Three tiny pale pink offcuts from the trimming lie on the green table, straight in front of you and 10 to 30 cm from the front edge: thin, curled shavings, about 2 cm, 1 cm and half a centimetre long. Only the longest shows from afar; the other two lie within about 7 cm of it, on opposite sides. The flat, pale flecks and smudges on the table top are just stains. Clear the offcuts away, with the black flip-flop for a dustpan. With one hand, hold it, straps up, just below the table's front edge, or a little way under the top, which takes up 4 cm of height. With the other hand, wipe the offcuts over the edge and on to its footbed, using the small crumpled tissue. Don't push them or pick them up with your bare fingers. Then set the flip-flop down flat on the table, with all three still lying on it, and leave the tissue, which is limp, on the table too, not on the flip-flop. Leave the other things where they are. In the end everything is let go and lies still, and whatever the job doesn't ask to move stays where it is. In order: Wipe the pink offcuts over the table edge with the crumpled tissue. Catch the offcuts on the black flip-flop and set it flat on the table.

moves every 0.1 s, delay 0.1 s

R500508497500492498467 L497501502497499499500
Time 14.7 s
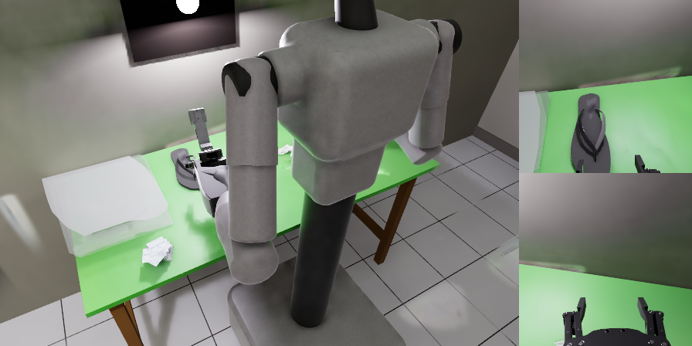C541 R536647547451556566580498560071e613642444 L453681471472557577593498536071e497630346

R500516494499484497467 L495502505494499498500
R506522495499483494478 L493498509494499497500
R506522496500483494494 L492498509494498497500
R504521495500482494500 L491498510494498498500
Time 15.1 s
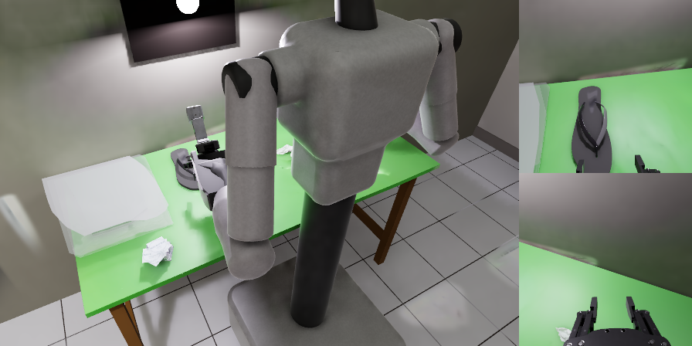C541 R535652544439558554565496576039e622637449 L452683472473566570593498537071e495633350

R505523494499482494500 L493498510494498498500
R504522494499483494500 L493499509494498498500
R504520496499483494500 L493500509494498497500
R503519496500482495500 L493500509494498497500
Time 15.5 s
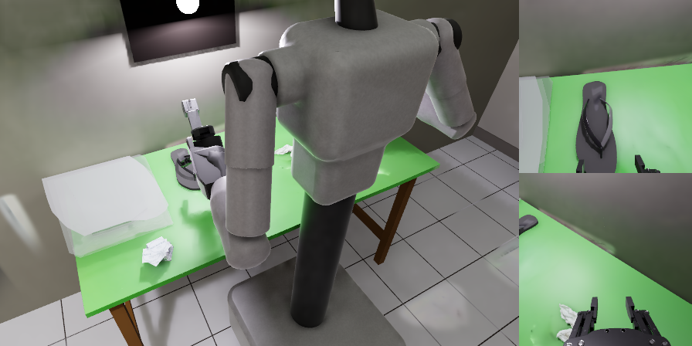C541 R535661541431563536542494591038e633629457 L449684475474574562592499540071e494637358

R504519497500482495500 L493499510495498497500
R503520496500482495500 L492499509494499497500
R503518497500483495500 L492500509494499497500
R503518496499483495500 L492499510494498498500
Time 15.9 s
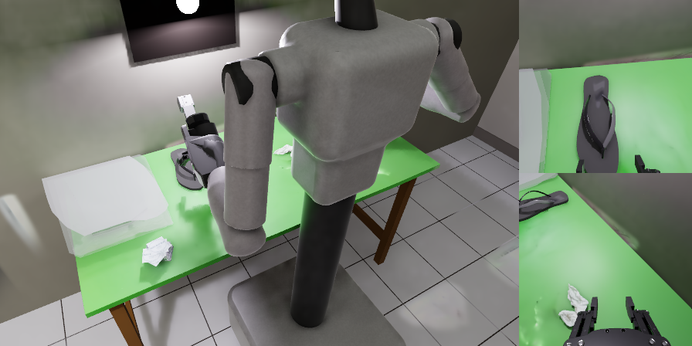C541 R536669538428568516515492599038e637623467 L447685477476581554591499542071e490641368

R502518497500482495500 L493500509494498498500
R502518498500482495500 L493499509494499498500
R502517498500483496500 L489500506492499499500
R501516498500483496500 L488500507492499499500e459490517
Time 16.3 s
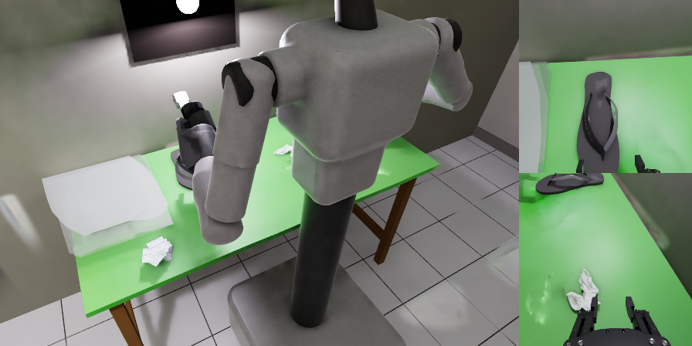C541 R537678535432573494484493598038e633620477 L445686480480588543589498545071e478640375

R500516497499483496500 L489499508493499499500
R499516497500482496500e481492525 L492498506497500500500
R499516498500482496500e480491526 L497498504
R501515498500484496500 Le482491498
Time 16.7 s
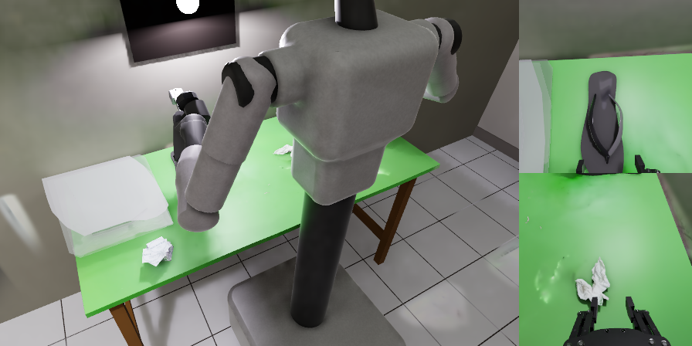C541 R537684532439576478461495592038e626619484 L442686482481590538589500546071e468638380

R499511500500487497500 Le478489497
R498510498499489498500 L496499499
R497505500500495499500e493489513
R498504500500496499500e497486513 Le481489498
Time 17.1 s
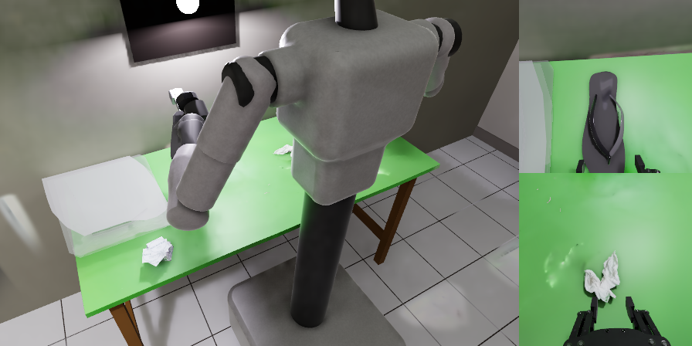C541 R537689530447578467445498583038e619618491 L442686482480590538589500545071e463635379

R505506500501493497500 Le475486498
R502506500500493498500 L497500499
R499506499500493499500
R499506499500493499500e489491512 Le480487499
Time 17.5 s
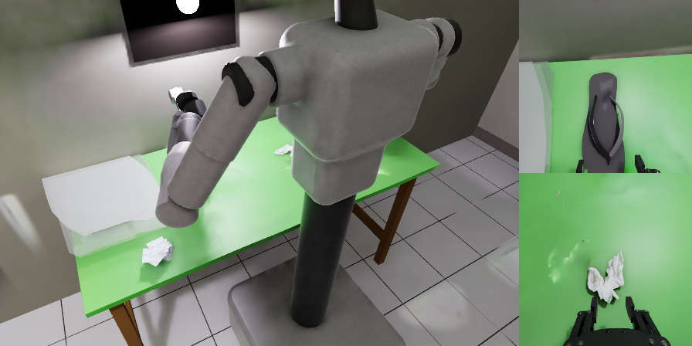C541 R538692530453579462436499577038e616614495 L442685483480590538589500545071e458632378

R499504499500496499500e493488512 Le476484499
R502502503 L496500498
R502500503
hold
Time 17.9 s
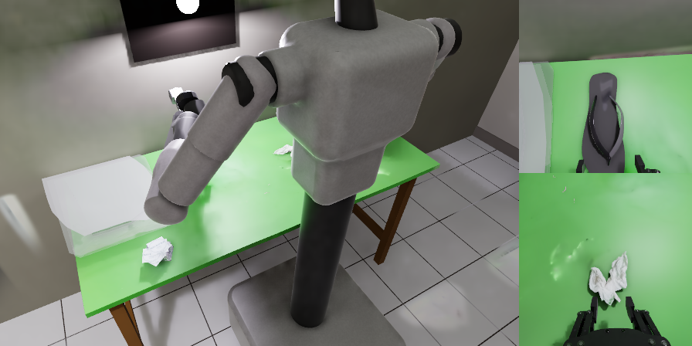C541 R537693529455580460433500575038e614612497 L442685483480590538589500545071e455630378

hold
hold
hold
hold
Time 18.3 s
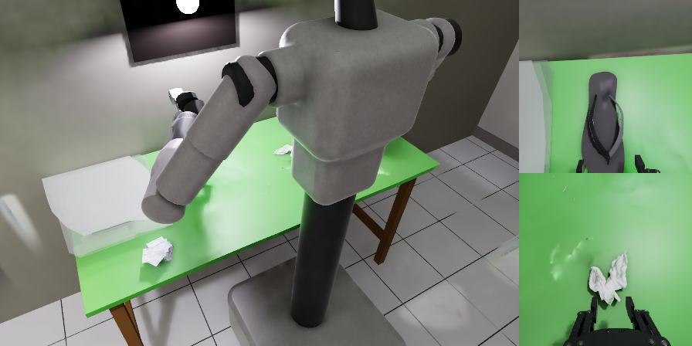C541 R537693529455580460433500575038e614612497 L442686482481590538589500545071e454629378

hold
hold
R495506495503493497500 L498513502
R489512490506487494500 L496525503500499501500
R481513486507484494500 L495531502
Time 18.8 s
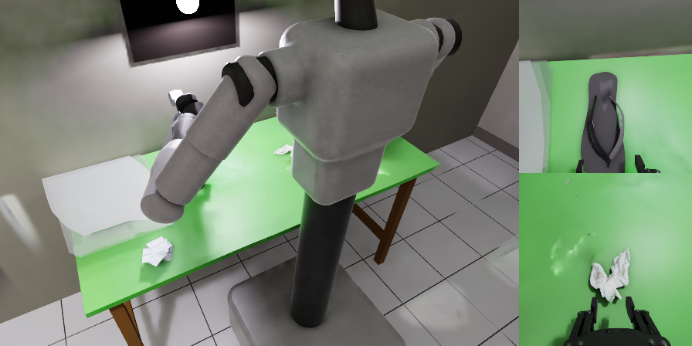C541 R537695529460583461429500571038e612612498 L441689483480590539589500546071e453629378

R481512485508484494500e479493510 L497531503501500500500e496497503
R481512485508484495500e479491511 L497525504e496498504
R484513487508483494500 L496520503
R489512492504490496500 L497511508
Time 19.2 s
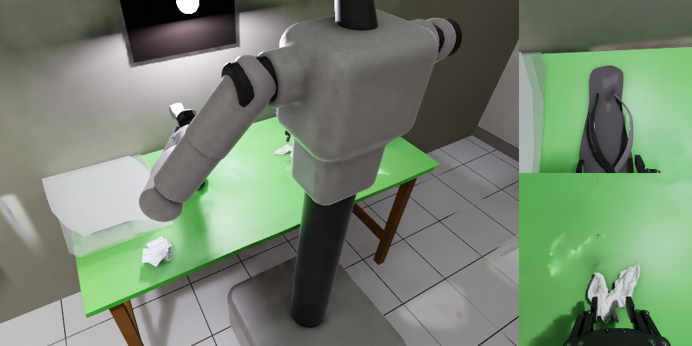C541 R531701523477590464415500553038e604610501 L439700484479590539589500546071e453629380

R494512496501497499500 L497506511
R500512500 L497502512
R500511497e494496503 L498500510
R500511497e493495504 L499500505500501500460
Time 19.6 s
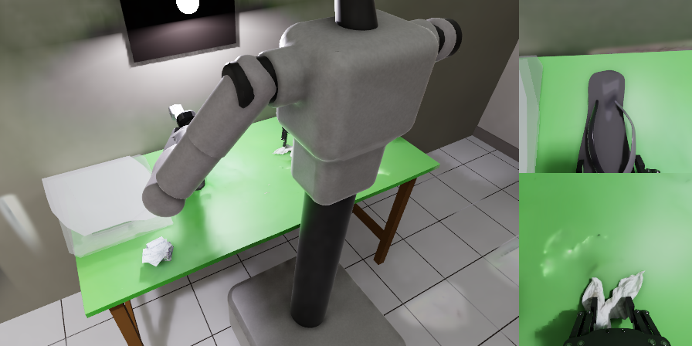C541 R529706522480591465413500549038e599611502 L438703488479590539588500547071e453629383

R502510500 L500500502500501500460
R501508497 L500500500499500501460
R499505495 L500500500500500500460
R495504489499499500500 L500499500500500500460
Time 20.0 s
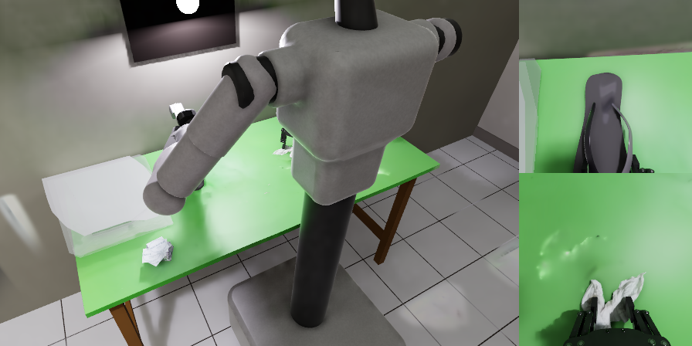C541 R528707522480591465412500548038e597610502 L438702489479590539589500546058e453630385

R491504484499497500500 L500499499
R485504476498496500500e492498502 L500493499
R483505471497495501500e490498502 L501487500
R484504471498494500500 L502479498
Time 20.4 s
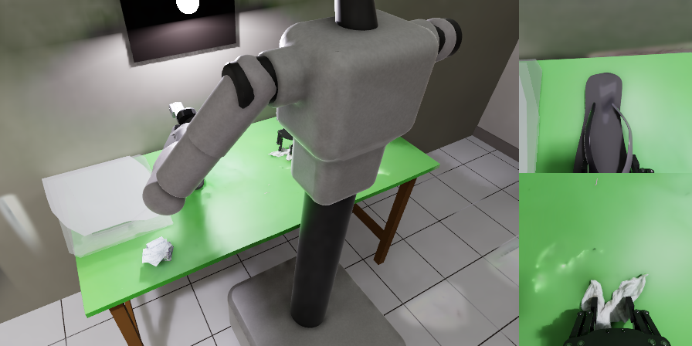C541 R524707517480591463411499546038e595609503 L438701489479590539589501546058e453629384

R482504469498495500500 L504475495
R480504466498495500500 L509482485
R481504465497495500500 L513491476e495492476
R485504465497495501500 L517500469e495491471
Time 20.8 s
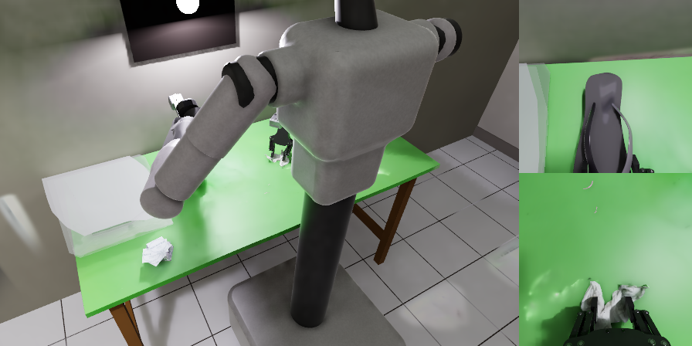C541 R516707508482590461409499541038e592610503 L440692485479590539589500546058e452628380

R490504468497496500500 L516502469
R493504473498497500500e495499500 L517503472
R496504480e496497502 L510502482
R501504485499498499500 L508501486
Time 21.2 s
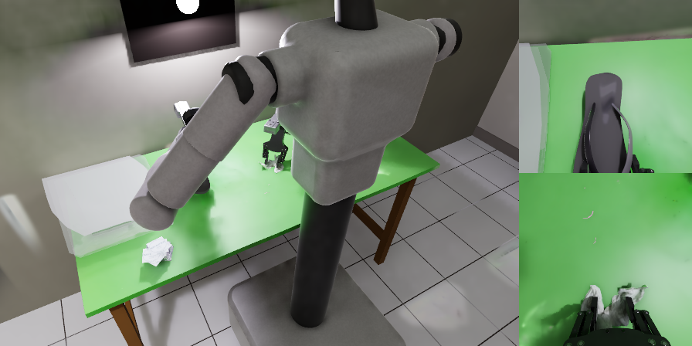C541 R511708498481589458407499538038e589611502 L446693474479590539589501546058e451625369

R501503485 L507501486
R501503485 L508501486
R501503486498499500500 L506501489
R502504488 L504500491
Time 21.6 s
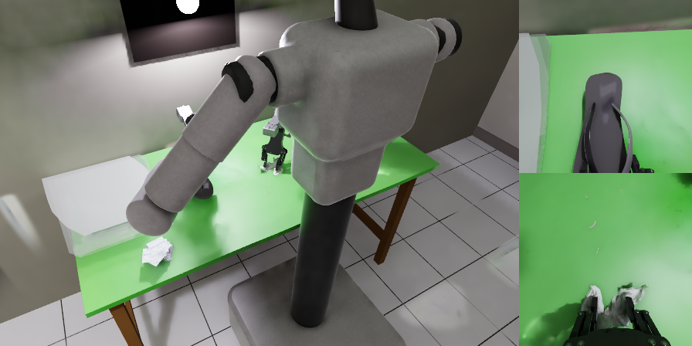C541 R510707494482588457407499537037e589610502 L449693469480590539589500546058e451624365

R502504489 L503500492
R502503489e497497502 L503500493
R502503490e497496502 L504500493
R503503493500498499500 L504500493
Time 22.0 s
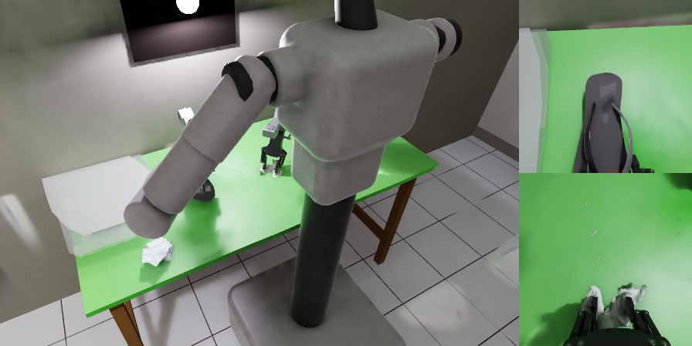C541 R509708491481588456407499537037e589610502 L450694466480590539589500546058e451623363

R503503494 L502500495
R503503495 L500500498
R503503495
R503503495
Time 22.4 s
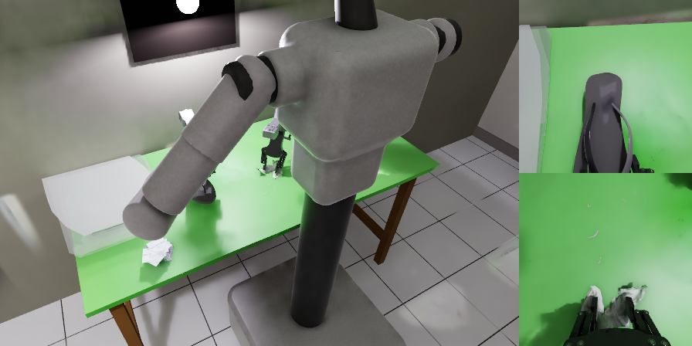C541 R509708491481588456407499537037e589609503 L451694465480590539589500546058e452622362

R503503495
R502503496
R502503497
R502503497
R502502497
R502502497
R502502497
R502502497
R502502497
R502502497
R502502497
R501503490500500499500 L507500487500503500490
R500503484502500498500 L515500474500506500490
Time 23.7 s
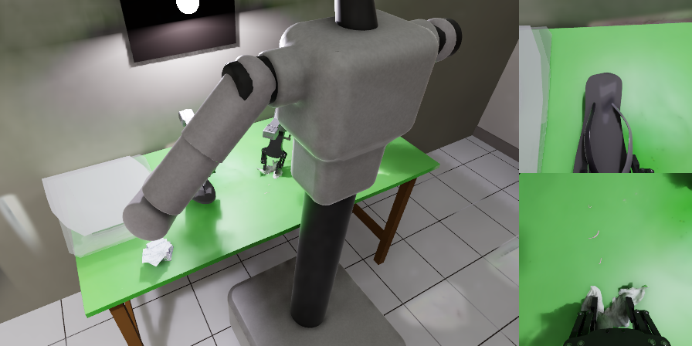C541 R509708490482588456407499537037e589609503 L452693464480590540589500545058e451621361

R500504480503500498500 L519503465499507500490
R502504485 L512503477499504500490
R503504484500499499500 L512503477499504500490
R502504483502500498500 L516501473500506500490
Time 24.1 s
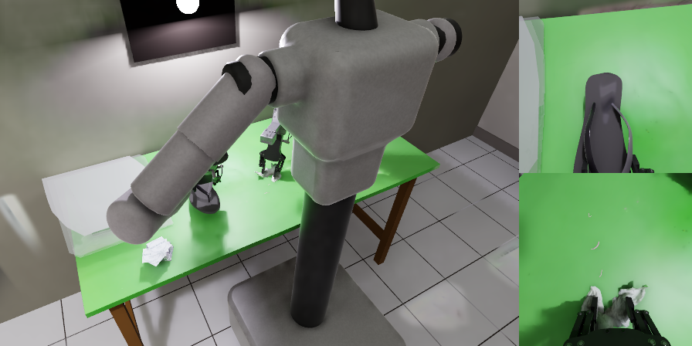C541 R508708486482590459407499537037e590609503 L457693455482589541592501539058e449613353

R502504478502500498500 L519503465498507499490
R503504483 L513503476498504499490
R503504483 L512502477499504500490
R502504482500500498500 L516501472500506500490
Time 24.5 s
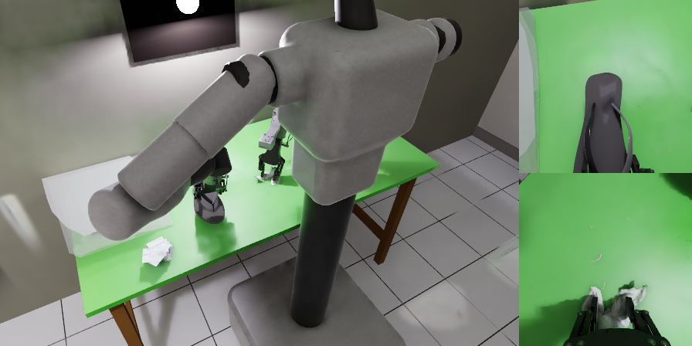C541 R507708481483591462408498538037e590610502 L463693444485589543595500532058e446603347

R501504477 L520503464498507499490
R502504481 L513503475498504499490e497484493
R502504482 L513503476498504500490e497485495
R502504480 L515502471499506500490
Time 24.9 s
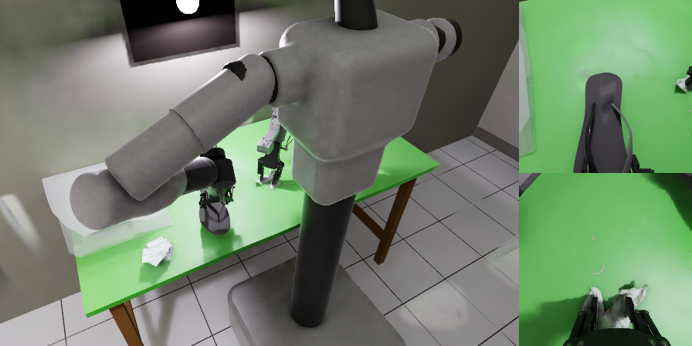C541 R507708477483591463408499539037e589611502 L468694435488589543597500525058e443595345

R501504476 L520503464499507499490
R503504482 L513503476498504500490
R503504482 L514503475498504499490
R502504480 L516501472500506500490
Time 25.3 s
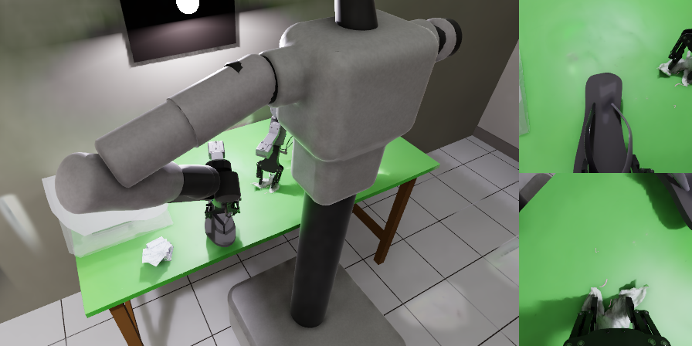C541 R506708471483591463408499539037e589612501 L474694425491589545598501518058e440587345

R501504476 L520503463498507500490
R502504482 L513503475498504499490
R503504482 L512503476498504499490
R502503480 L515501471499506500490
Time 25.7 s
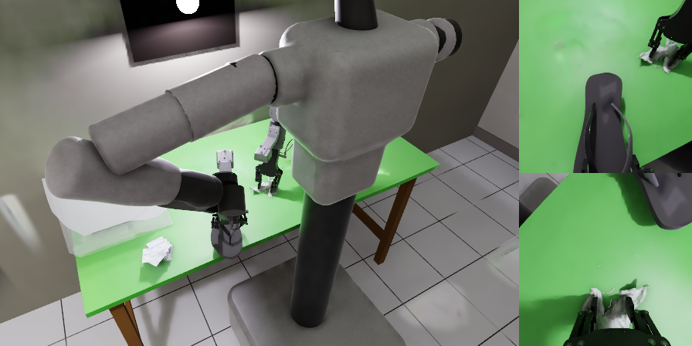C541 R505708466483591463408499538037e588613501 L480694415495589545599501511058e438583346

R501503476 L519503462498506500490
R502504482 L511503475498504500490
R502504483500498499500 L511503475498504499490
R502504481 L514502472499506500490
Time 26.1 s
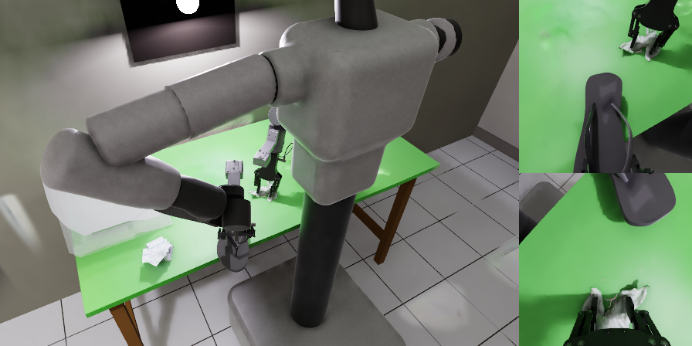C541 R504708461484592463408499538037e587614500 L486694405498589546600501502058e438580347

R501503476499497499500 L519503462498506500490
R503503482 L512502476499503499490
R503503483499496499500 L512503475498503499490
R503504481499495499500 L514502471499505500490
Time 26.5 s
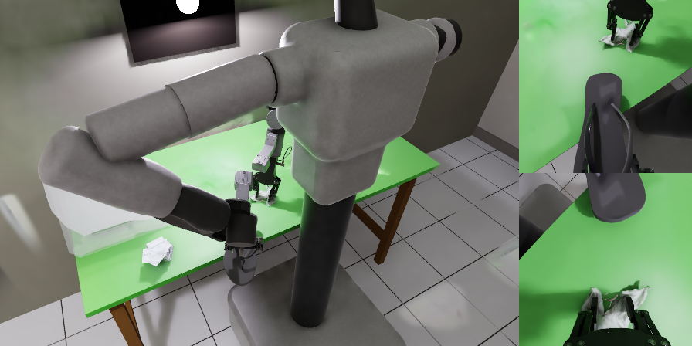C541 R503708455485592463406499535037e585615499 L491695395502589546600501495058e438579346

R502503477499494499500 L518503463498506500490
R503503483499496499500 L511502476498504500490
R504503482499495499500 L512503476498504500490
R505503479498493499500 L515503472500506500490
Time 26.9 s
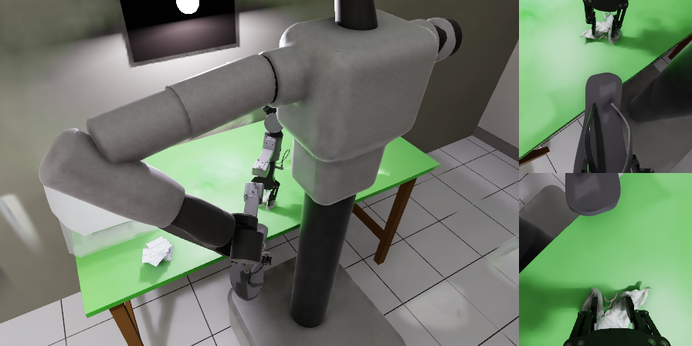C541 R502708450487591462405499530037e582616498 L496695385504589544599501488058e439580344

R505503476498492499500 L519505463499506499490
R504504485499495499500 L511504476498503500490
R505503482498493499500 L510515486498502500490
R507503476497490499500 L513526491
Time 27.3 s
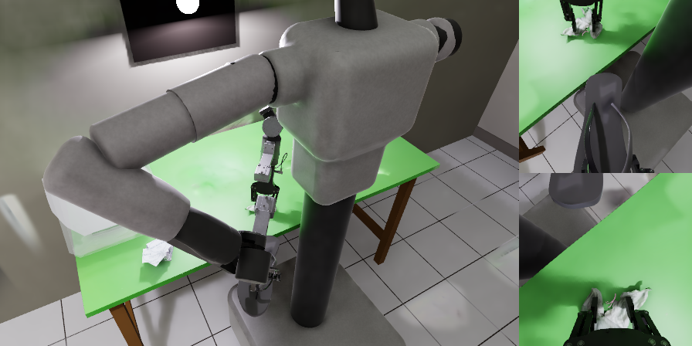C541 R503708444490591459402499521037e579616497 L503697375508590543598500482058e442581341

R507503479498492499500 L509523494
R506503479498492499500 L507525500
R507503474497489499500 L508531504
R506503478498491499500e493508491 L505525505e521515487
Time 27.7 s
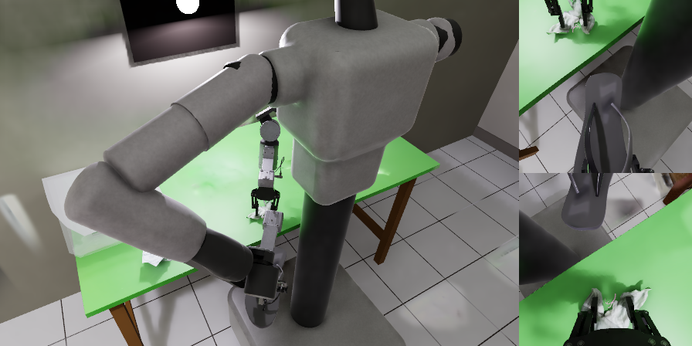C541 R504708436495589455400499509037e575617495 L507707373509590543598500481058e450588335

R506503477498491499500e492508490 L503523511e519515490
R507503471496489499500 L503525513
R506503477497492499500 L501517512
R504503491 L497507516
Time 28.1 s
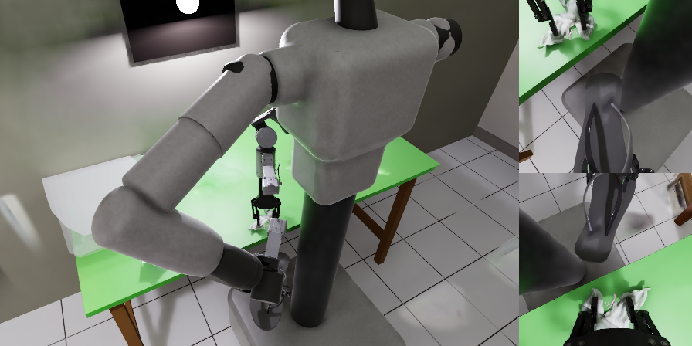C541 R505708426502587452400499494037e571619492 L509717378509590543598500481058e457595332

R504503498 L496502517
R504503498 L496500519
R503503498 L497500512
R503503498 L498500509
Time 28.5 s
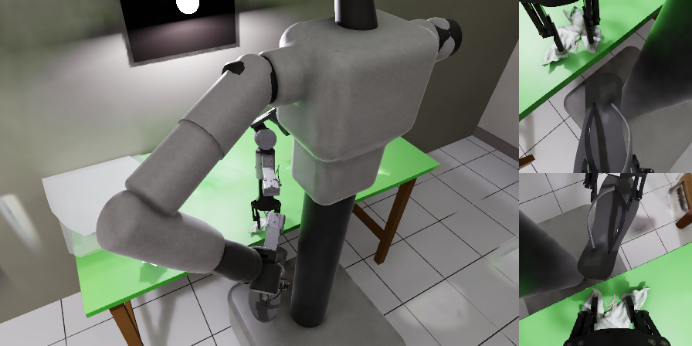C541 R505708426502587451400499493037e570619491 L508717384508590543598500481058e458596332

R504503498 L498500509
R504503498 L497500510
R503503498 L498500509
R503503498 L498501508
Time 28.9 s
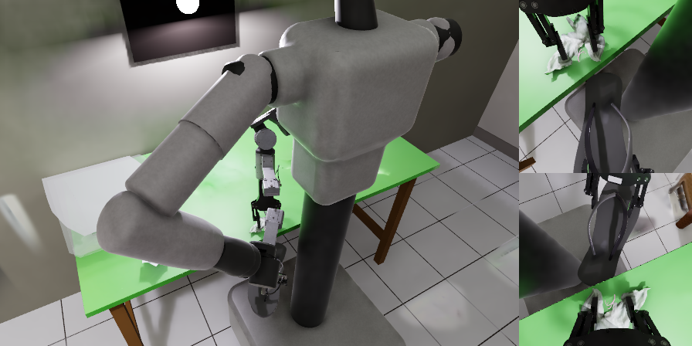C541 R505708426502587451400499493037e570619491 L508717386508590543598500481058e458597333

R504503498 L498500508
R504503498 L498500508
R503503498 L499500505
R503503498 L499501503
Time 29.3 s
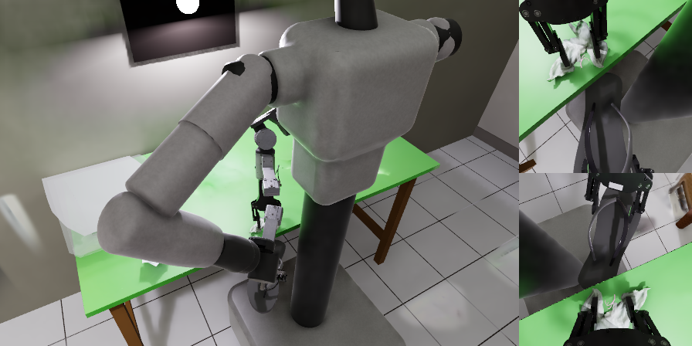C541 R505708426502587451400499493037e570619491 L507717389508590543598500481058e457597333

R504503498
R504503498
R503503498
R503503498
R504503498
R504503498
R503503498
R503502498
R504503498
R504503498
R503502498
R508502491497499499500
R512502485494499499500
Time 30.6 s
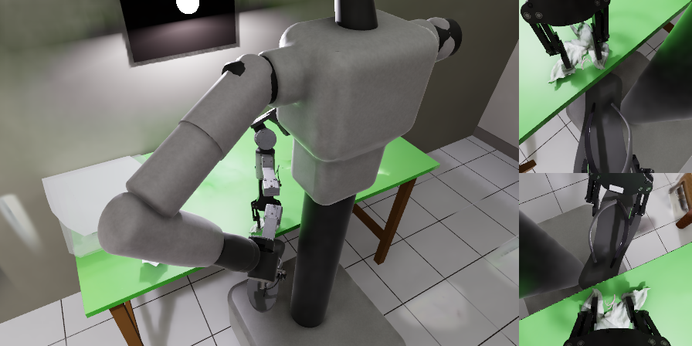C541 R505708425503587450400499493037e571620491 L507717390508590543598500481058e458598333

R511503488495499499500
R510503490496499499500
R510503490496499499500
R510503490496500498500
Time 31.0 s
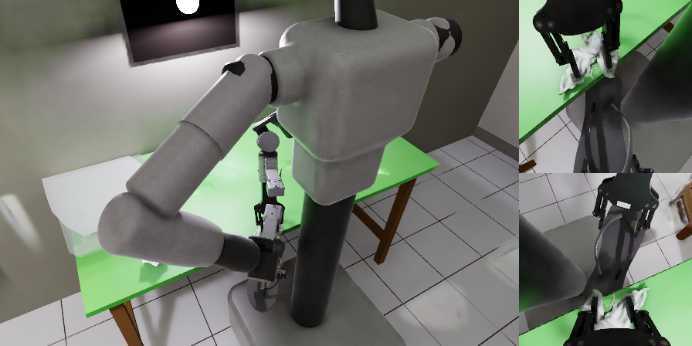C541 R508708420504583444400498491037e572621490 L507717390508590543598500481058e458598333

R508503494497500498500
R507503496
R507503495498500499500
R507502493497499499500
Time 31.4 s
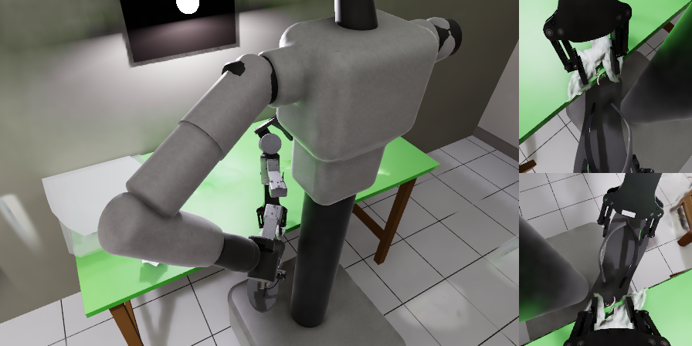C541 R510708418504581441400499491037e573622490 L507717390508590543598500481058e458598333

R508502493497499499500
R506502495498500499500
R504502497
R503502499
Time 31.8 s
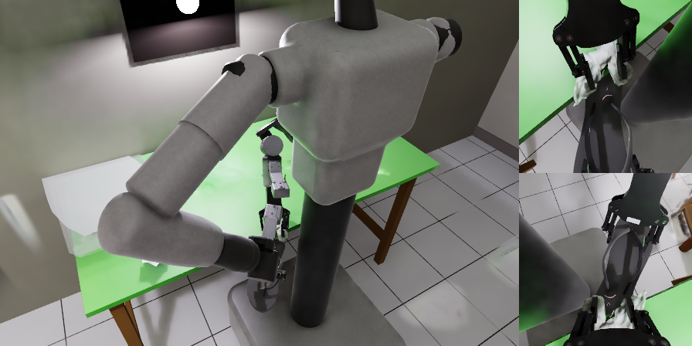C541 R512708416505579439400499490037e574623489 L507717390508590543598500481058e458598333

R502502499
R502501500
hold
hold
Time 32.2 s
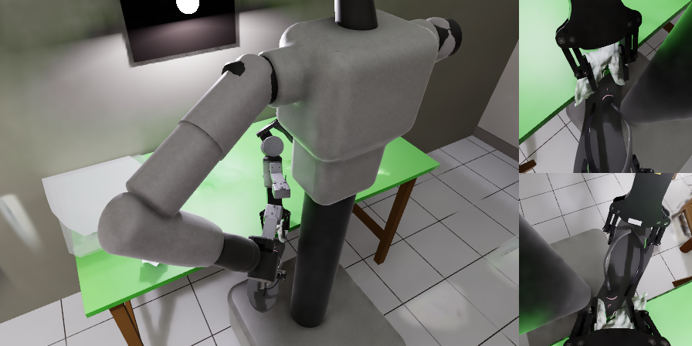C541 R512708416506579439400500490037e574623489 L507717390508590543598500481058e458598333

hold
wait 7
R499493501
R499485502502499500500
R496485511503498501500
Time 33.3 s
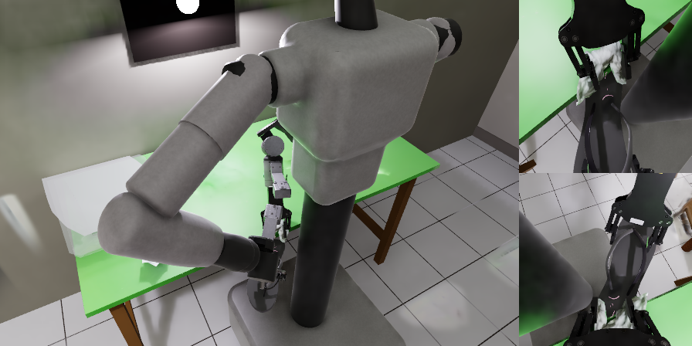C541 R514707417507580441400502491037e575622490 L507717390508590543598500481058e458598333

R493489517503498502500
R494494514502499502500
R495500506
R496505504
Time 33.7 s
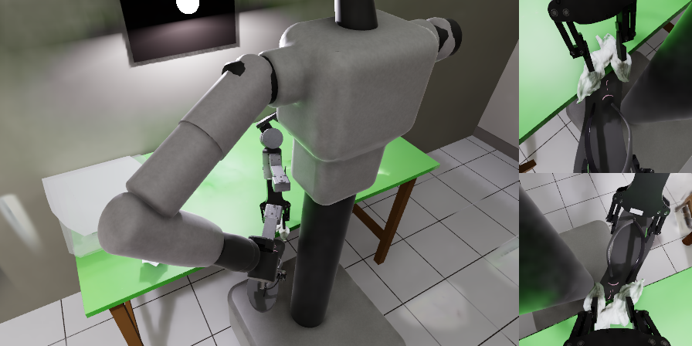C541 R513705422507582443401500489037e574620492 L507717390508590543598500481058e458598333

R497504502e494497501
R498504497e494498500
R497506499
R497506499
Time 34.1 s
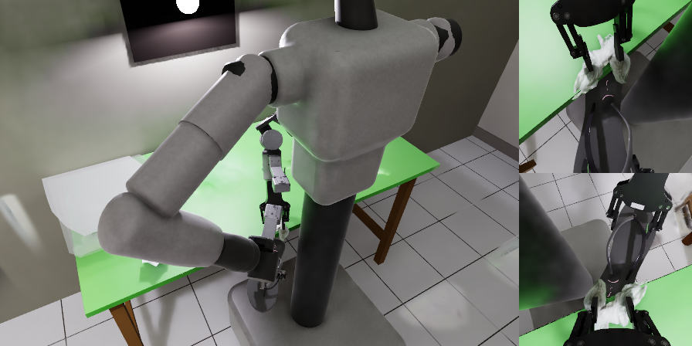C541 R512707423507582443401500489037e574619493 L507717390508590543598500481058e458598333

R499504498
R500503497
R501503494
R502503492
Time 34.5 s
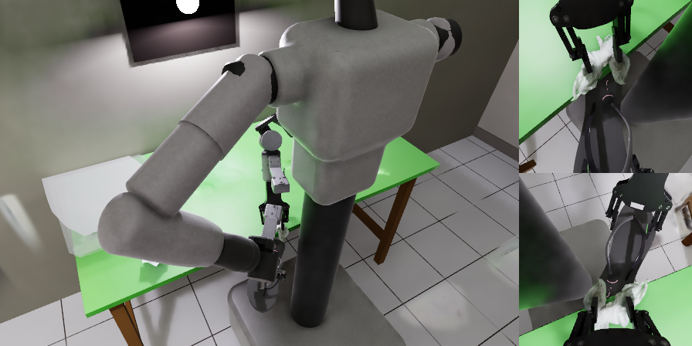C541 R512708422506582443401500489037e573620492 L507717390508590543598500481058e458598333

R504503490
R505503491
R505503494
R504503496
